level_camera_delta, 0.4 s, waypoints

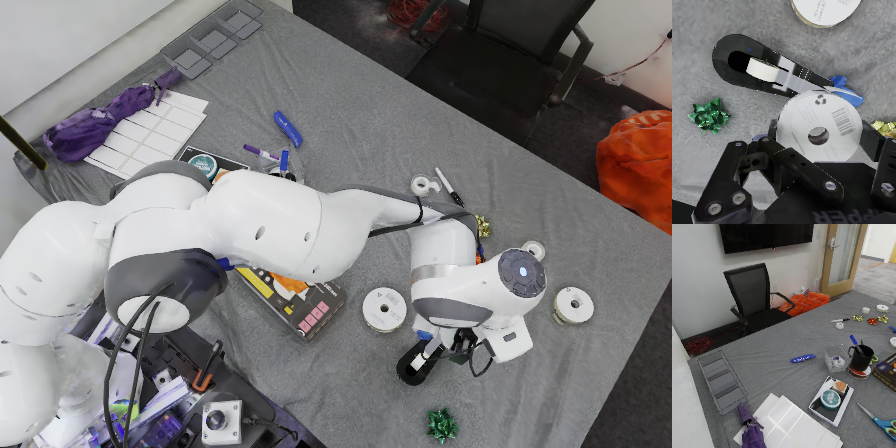R 245 919 226, -1 100 1, 39 -1 92, 82. Camera 1052, 0 89 45, 100 0 0

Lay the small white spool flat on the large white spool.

R389510570498478500460
